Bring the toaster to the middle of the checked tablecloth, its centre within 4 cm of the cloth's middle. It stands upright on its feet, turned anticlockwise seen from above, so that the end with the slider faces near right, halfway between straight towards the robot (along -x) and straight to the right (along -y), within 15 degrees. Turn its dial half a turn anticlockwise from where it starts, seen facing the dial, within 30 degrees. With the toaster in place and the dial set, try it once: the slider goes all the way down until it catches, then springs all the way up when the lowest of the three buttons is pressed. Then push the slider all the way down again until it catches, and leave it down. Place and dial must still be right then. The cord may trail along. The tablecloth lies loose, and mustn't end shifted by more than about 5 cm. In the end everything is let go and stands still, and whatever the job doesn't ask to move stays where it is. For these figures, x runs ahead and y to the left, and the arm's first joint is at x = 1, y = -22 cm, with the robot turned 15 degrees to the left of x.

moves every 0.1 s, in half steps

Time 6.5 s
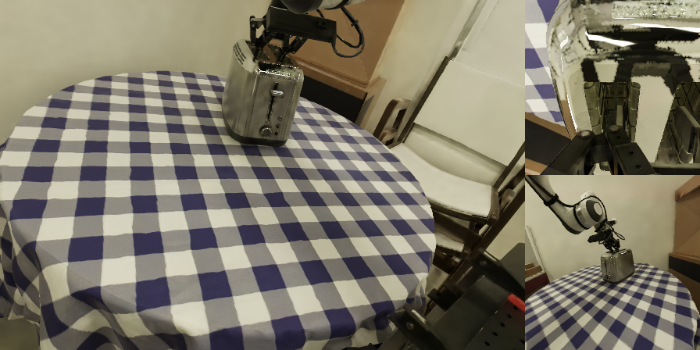C534 R519554456491591541402500480048e574444338

R502514511
R504506507497502499460
R505502504497502499460
R506500501497502499460
R507500500496502498466
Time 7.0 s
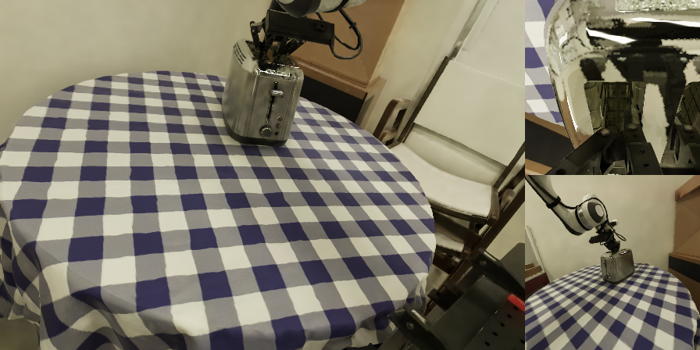C534 R519555458492591541402500480023e574446339

R501502497497500499477
R498502497497500499477
R499490498498498501477
R499478498
R499446496498490501490
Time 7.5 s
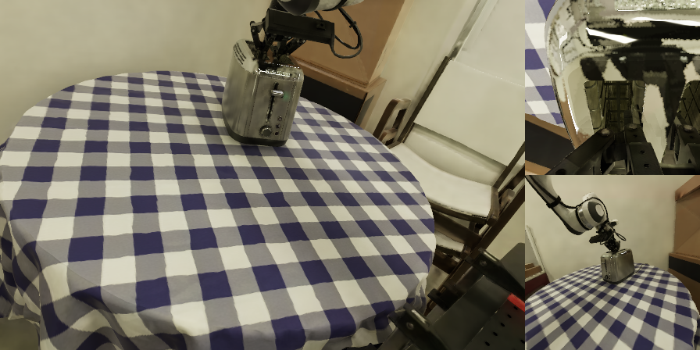C534 R520555458493591540402501481023e574446339

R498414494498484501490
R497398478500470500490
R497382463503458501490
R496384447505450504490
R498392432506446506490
